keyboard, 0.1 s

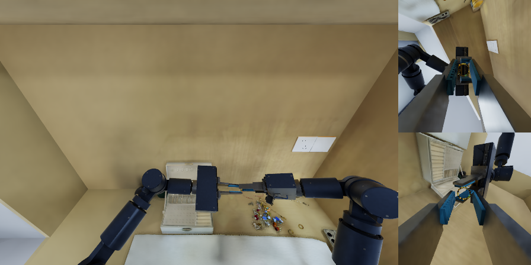R 167 442 325, -87 40 29, -48 -82 -30, 28. L 148 455 327, 100 4 -3, 5 -37 93, 19. Base. Camera 716, 0 52 85, 100 0 0

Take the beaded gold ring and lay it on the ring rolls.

R> d1 z6 L> x11
